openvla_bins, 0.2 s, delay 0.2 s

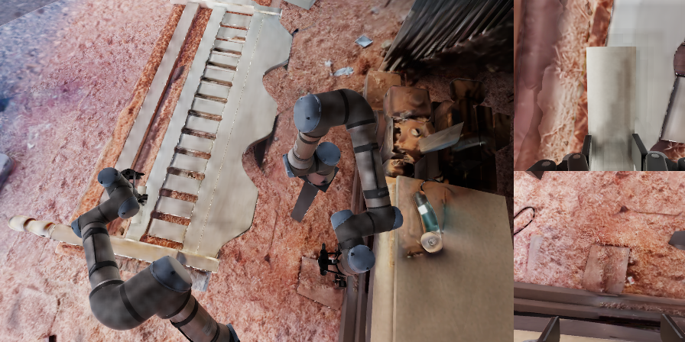R 308 390 1098, -1 42 91, 11 -90 42, 88. L -551 150 1290, -3 42 91, 100 1 3, 39. Camera 1407, 0 -43 -90

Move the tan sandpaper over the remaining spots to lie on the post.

128 128 128 128 128 128 255 110 152 114 129 109 83 0
